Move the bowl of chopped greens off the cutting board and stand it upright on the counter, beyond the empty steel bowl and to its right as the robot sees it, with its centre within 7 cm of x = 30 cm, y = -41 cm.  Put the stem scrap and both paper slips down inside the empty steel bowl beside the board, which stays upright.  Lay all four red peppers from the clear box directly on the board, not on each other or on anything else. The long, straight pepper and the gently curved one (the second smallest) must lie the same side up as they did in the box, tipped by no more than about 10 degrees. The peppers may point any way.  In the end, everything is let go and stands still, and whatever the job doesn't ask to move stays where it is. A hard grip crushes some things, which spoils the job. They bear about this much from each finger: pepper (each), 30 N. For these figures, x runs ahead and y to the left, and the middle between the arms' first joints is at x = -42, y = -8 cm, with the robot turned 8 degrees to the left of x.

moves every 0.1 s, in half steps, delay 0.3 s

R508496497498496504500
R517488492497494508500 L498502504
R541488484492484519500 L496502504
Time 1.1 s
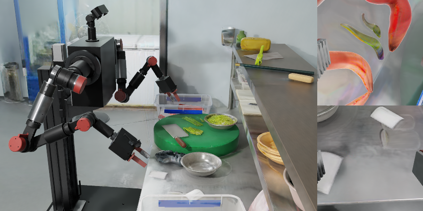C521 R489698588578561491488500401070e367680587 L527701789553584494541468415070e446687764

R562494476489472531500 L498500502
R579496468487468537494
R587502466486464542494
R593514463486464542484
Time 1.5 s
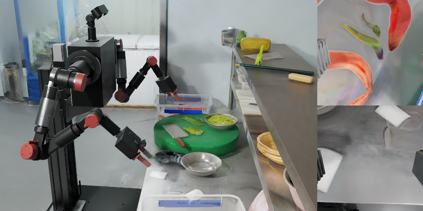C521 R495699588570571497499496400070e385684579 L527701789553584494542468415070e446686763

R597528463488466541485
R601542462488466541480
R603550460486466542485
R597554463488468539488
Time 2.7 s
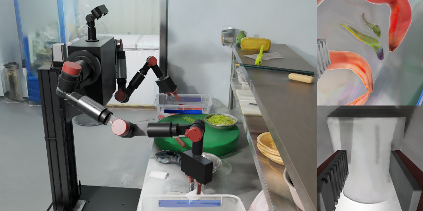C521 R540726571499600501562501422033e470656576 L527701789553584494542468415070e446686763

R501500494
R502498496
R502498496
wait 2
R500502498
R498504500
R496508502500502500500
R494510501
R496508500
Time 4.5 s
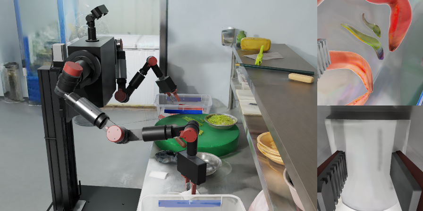C521 R534728574500600500552500415033e464664576 L527701789553584494542468415070e446686764

R431502531500530500500
R428504529500530500500
R428504529500530500500
R431504531500530502500
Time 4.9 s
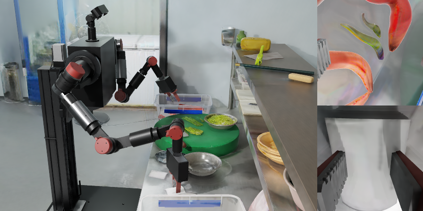C521 R519728580500600500531500405033e452675577 L527701789553584494542468415070e446686764

R431502531500530502500
R436502528500526500500
R440502526500520500500
R452502521500512500500
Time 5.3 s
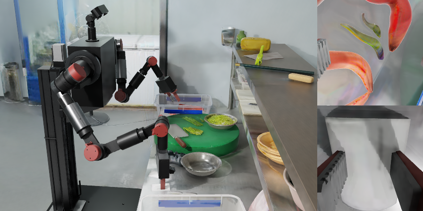C521 R504728587500600500507500400033e441682579 L527701789553584494542468415070e446686764

R463502516500506500500
R475502510
R484502505
R492492503
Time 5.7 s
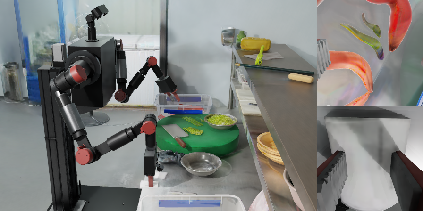C521 R492728592500600500494500400033e432687581 L527701789553584494542468415070e446686764

R498484500
R486478501499500490526
R472476503498500480526
R450488503499500468528
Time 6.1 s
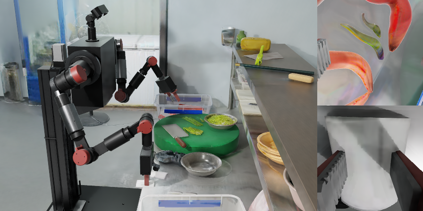C521 R489727593500600500493500400033e428688582 L527701789553584494542468415070e446686764

R436496504498500456516
R444502503497500468500
R460504502498500480500
R480502500499500490500
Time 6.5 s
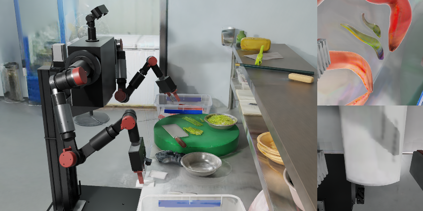C521 R482723594521598499493501400068e414690581 L527701789553584494542468415070e446686764

R492504501
hold
hold
hold
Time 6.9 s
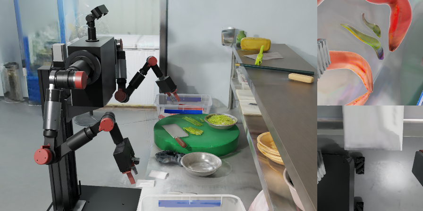C521 R475723594533594498493501400070e391688580 L527701789553584494542468415070e446686764

R500508498
R498518496500502500500
R500526496500504500500
R506530495
R514522497500502500500
R520512496
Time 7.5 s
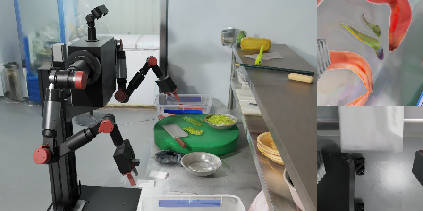C521 R476726594534594498492501400070e390688580 L527701789553584494542468415070e446686764

R518506498
R512504499
R506502499500500500495
R502500500500500500495
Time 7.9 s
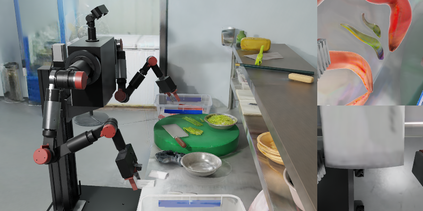C521 R478730593533594497490500400070e390688581 L527701789553584494542468415070e446686764

R500500500500500500492
R500500500500500500492
R500500500500500500492
R500500500500500500492
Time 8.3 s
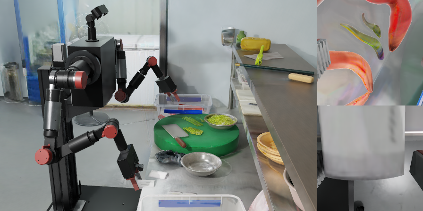C521 R479730592534594497490500400064e391689581 L527701789553584494542468415070e446686764

R500500500500500500492
R500500500500500500492
R500500500500500500492
R500500500500500500492
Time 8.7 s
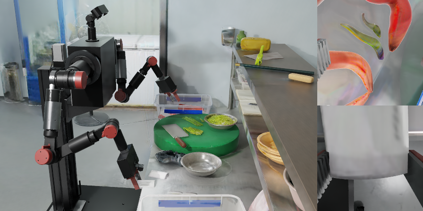C521 R479730592534594497490501400053e391689581 L527701789553584494542468415070e446686764

R500500500500500500495
R500500500500500500495
R500500500500500500506
hold
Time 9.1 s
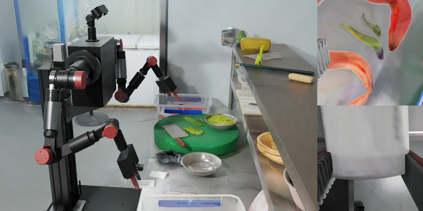C521 R479730592534594497490501400049e391689581 L527701789553584494542468415070e446686764

hold
hold
R500488500
R500476500
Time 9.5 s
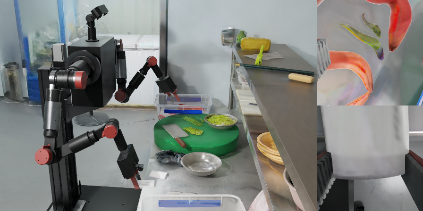C521 R479730592534594497490501400049e392689581 L527701789553584494542468415070e446686764

R515456507500498500500
R529438511500496500500
R556430521500490498500
R577430531500486498500
R594444537500482500500
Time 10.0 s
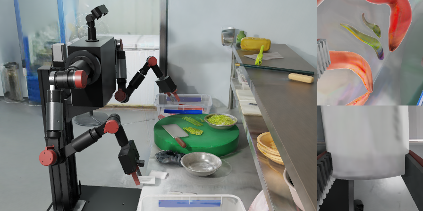C521 R481724593533594497492500400049e400689581 L527701789553584494542468415070e446686764

R602460541500480500500
R609478544500480498500
R613492546502478498500
R613496546502478500500
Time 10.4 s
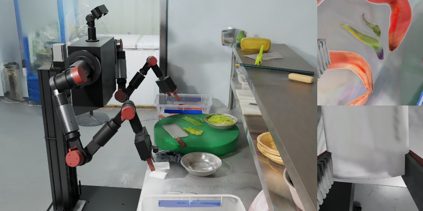C521 R499711600533594501504500400049e426689583 L527701789553584494542468415070e446686764

R613496546500478500500
R605504544500480498500
R598510541500482498500
R571532531500488500500
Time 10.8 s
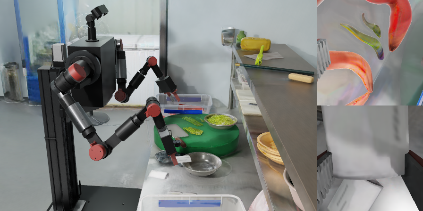C521 R523709610532594508520501402049e445683588 L527701789553584494542468415070e446686764

R550550521500492500500
R525556512
R511550505
R504534502
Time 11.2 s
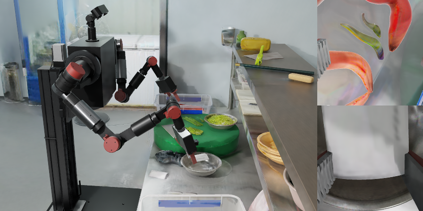C521 R541714617532594511532501405049e457677593 L527701789553584494542468415070e446686764

R500518500
R500508500500500500521
R500502500500500500521
R500500500500500500513
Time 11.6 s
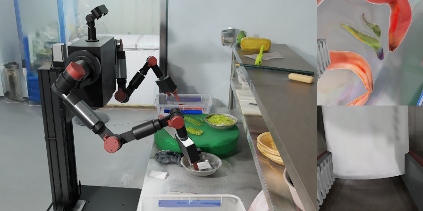C521 R543724618531594512533501405049e456678594 L527701789553584494542468415070e446686764

hold
hold
hold
hold
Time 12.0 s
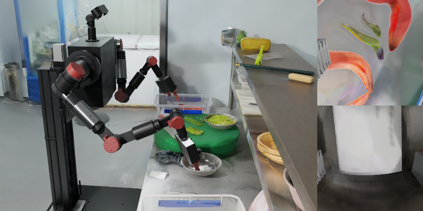C521 R544724618532594512533501405069e456679594 L527701789553584494542468415070e446686764

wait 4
R498484498
R496468498
R494438497
R490414497
R495414513498492496500
R500422526493486493500
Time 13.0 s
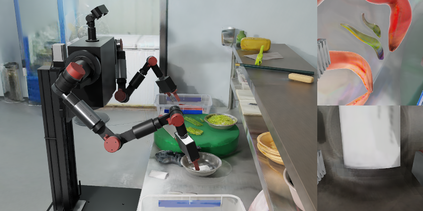C521 R543719619531594511534500406069e457678594 L527701789553584494542468415070e446686764

R509440555487470485500
R516458581482456480500
R519466593480452478500
R521470596478450478500
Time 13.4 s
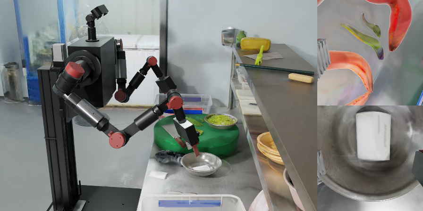C521 R542702622535593510541495409069e462673595 L527701789553584494542468415070e446686764

R521470596478450478500
R523470596478450476500
R523478598480448476495e508494543
R521486598480448478495e504498544
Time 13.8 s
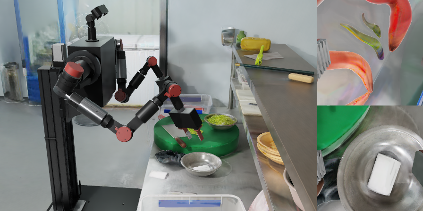C521 R546695642546588511569472433069e466671601 L527701789553584494542468415070e446686764

R519496599480452478492
R519502599478450476492
R519504597478450478492
R521504596480450478492
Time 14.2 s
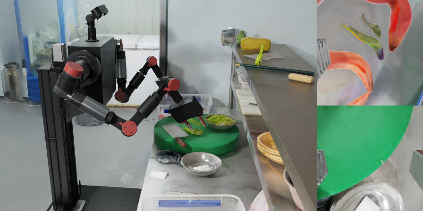C521 R551690664556581518582450471064e468669609 L527701789553584494542468415070e446686764

R521502594480452478492e498496544
R519502591480454480492e497494549
R510504567487466485492
R508502541493480491492
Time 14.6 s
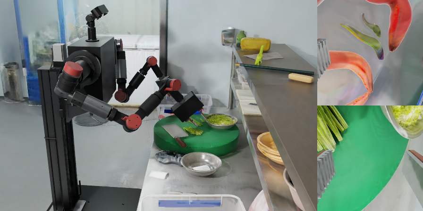C521 R556691685561574527574434512052e470666614 L527701789553584494542468415070e446686764

R504500520496490496492
R500498504500498498492e495504511
R500500500500500500495e493506509
hold
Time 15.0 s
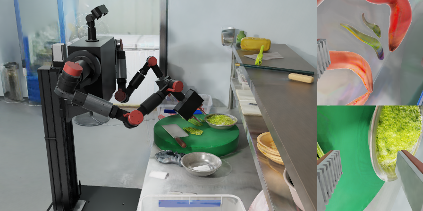C521 R558692697561571534563430534041e470665621 L527701789553584494542468415070e446686764

hold
hold
hold
hold
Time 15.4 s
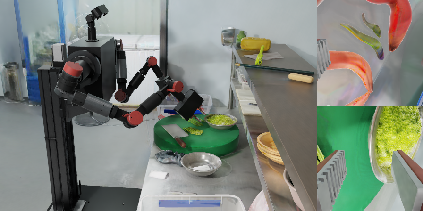C521 R558692698561571535562430535036e470665622 L527701789553584494542468415070e446686764

R511508505
R519518508
R534530515
R544540520e498488540
R536536521e494490541
R528534519
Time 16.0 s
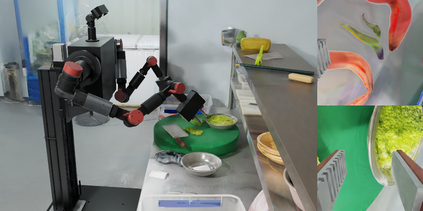C521 R562695699561571534563430535035e470664624 L527701789553584494542468415070e446686764

R519522512
R509508507
R502502504
hold
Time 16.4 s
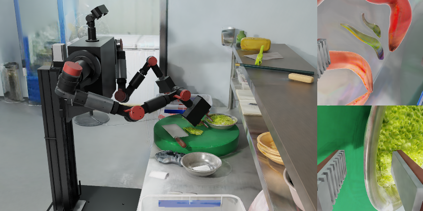C521 R569703702561572534563430535035e470661630 L527701789553584494542468415070e446686764

hold
hold
R500500500500500500465
R500500500500500500465
R500500500500500500475
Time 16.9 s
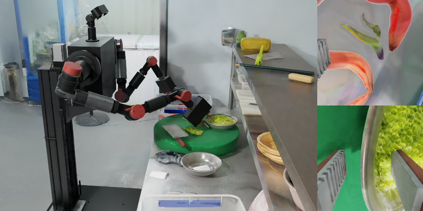C521 R570703703561571534562430535035e471660631 L527701789553584494542468415070e446686764

R500500500500500500487
R500500500500500500489
R500502500502500500489
R500502500500500500489
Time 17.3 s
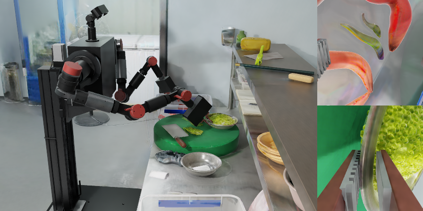C521 R570703703562571534561429536011e471660631 L527701789553584494542468415070e446686764

hold
hold
hold
hold
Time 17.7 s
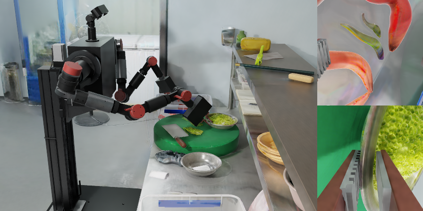C521 R570702704562571535561429535011e471660631 L527701789553584494542468415070e446686764

hold
hold
hold
R500492500504500496490
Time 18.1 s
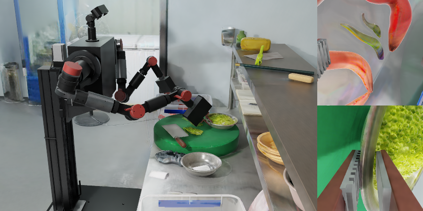C521 R570702704562571535561429535011e471660631 L527701789553584494542468415070e446686764

R500482498505500493490
R497470494507502487490
R497460490508502483490
R495470464507504487492
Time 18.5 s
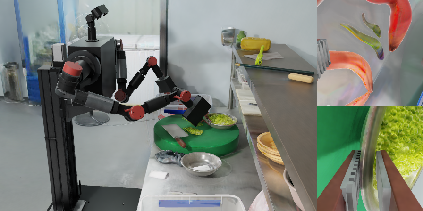C521 R570702704562569536560428534011e470662630 L527701789553584494542468415070e446686764

R494478440505508489492e465546469
R494490414501512494492e462546463
R491500400500514498492
R492502394500514500492
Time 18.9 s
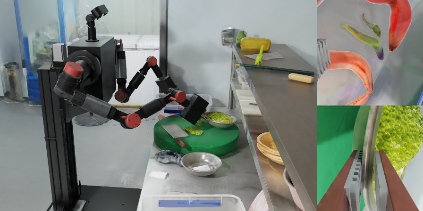C521 R568695699570561537554421528008e466669624 L527701789553584494542468415070e446686764

R494500392500514498492
R492500392500514498492
R492502392500514500492
R494500392500514500492
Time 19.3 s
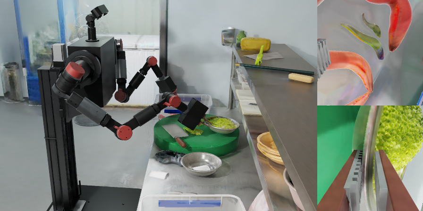C521 R566695677574560530556420523008e459677614 L527701789553584494542468415070e446686764

R492500392500514500492
R492502392500514500492
R492502392500514498492
R492500392500514498492
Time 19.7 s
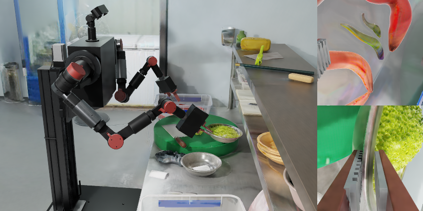C521 R565696654577560522558420516008e453681602 L527701789553584494542468415070e446686764

R492500392500514500492
R492500392500514500492
R492500394500514500492
R492500394498514498492
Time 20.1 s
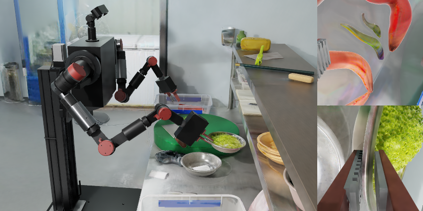C521 R563696630579560514559420510008e447683591 L527701789553584494542468415070e446686764

R492500392498514498492
R492500392500514500492
R492498392500514500492
R492502396500514500492
